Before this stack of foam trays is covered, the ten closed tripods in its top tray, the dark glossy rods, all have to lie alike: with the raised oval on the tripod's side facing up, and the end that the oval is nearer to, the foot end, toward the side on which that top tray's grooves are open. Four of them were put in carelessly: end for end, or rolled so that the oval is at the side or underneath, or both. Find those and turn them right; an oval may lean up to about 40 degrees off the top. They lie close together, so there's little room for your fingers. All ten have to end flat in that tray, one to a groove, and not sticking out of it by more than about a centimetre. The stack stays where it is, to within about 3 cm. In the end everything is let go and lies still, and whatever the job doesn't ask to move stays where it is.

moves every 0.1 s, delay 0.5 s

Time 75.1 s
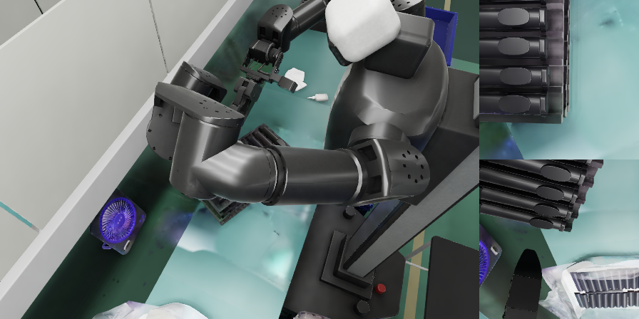C555 R492686401458561433468421448041e585634498 L484696376500600500423500437050e490585312

hold
hold
hold
hold
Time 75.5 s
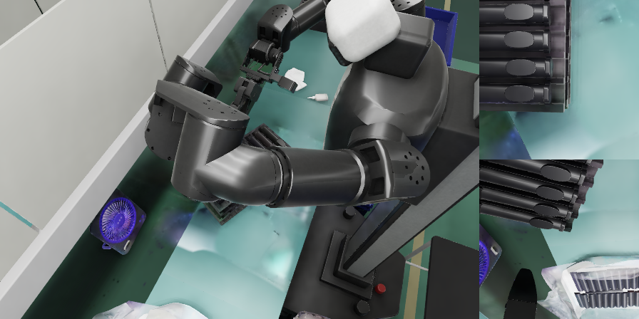C555 R492686401458561433468421448041e585634498 L482691375500600500423500437050e491583310

hold
hold
hold
hold
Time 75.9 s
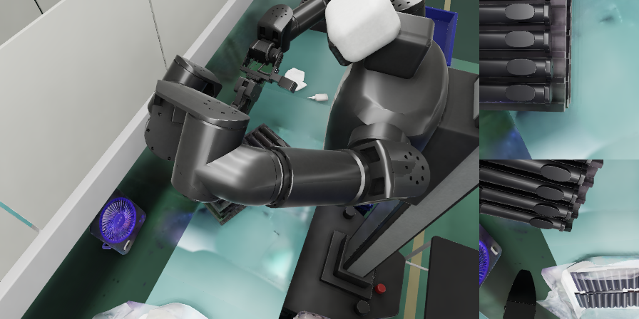C555 R492686401458561433468421448041e585634498 L482691375500600500423500437050e491583310

hold
hold
hold
hold
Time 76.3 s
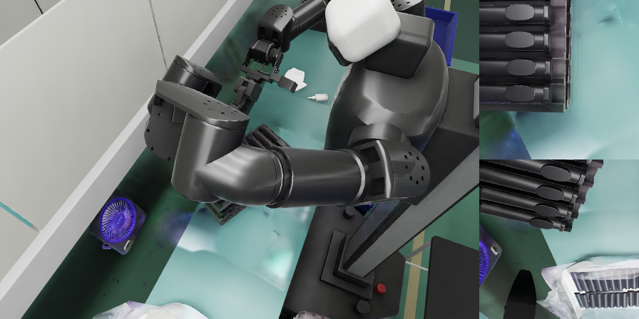C555 R492686401458561433468421448041e585634498 L482691375500600500423500436050e491583310

done
